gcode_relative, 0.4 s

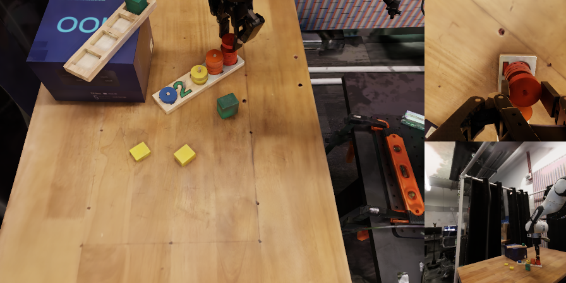R 534 -153 75, 0 0 -100, -70 72 0, 36. Camera 530 328 552, 4 -45 -89, -100 -9 0

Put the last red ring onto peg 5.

G91 G1 X1.0 Y-0.1 Z-5.9 A0.0 B0.0 C0.0 S0.1
